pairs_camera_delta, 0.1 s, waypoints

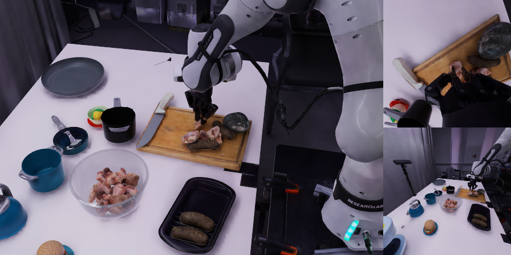R 31 -29 1422, 0 75 67, 67 49 -55, 26. Camera 970, 0 -75 -66

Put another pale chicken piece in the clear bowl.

position x=+0 y=-34 z=-36 rotation rx=-0.8 ry=+0.7 rz=+0.1 grip=-26
